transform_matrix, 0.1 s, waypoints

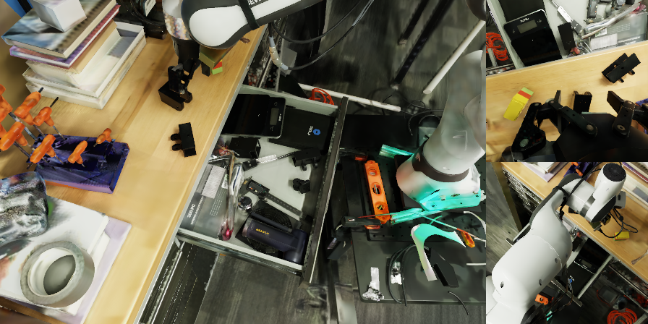R 630 -82 438, 3 1 -100, 43 90 3, 85. Camera 466 479 1037, 4 -51 -86, -100 -8 0
matrix: -0.900 0.434 0.034 0.630 0.435 0.901 0.013 -0.082 -0.025 0.027 -0.999 0.438; gripper: 0.085

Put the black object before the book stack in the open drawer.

matrix: -0.866 0.500 -0.003 0.696 0.500 0.866 -0.001 -0.105 0.002 -0.002 -1.000 0.430
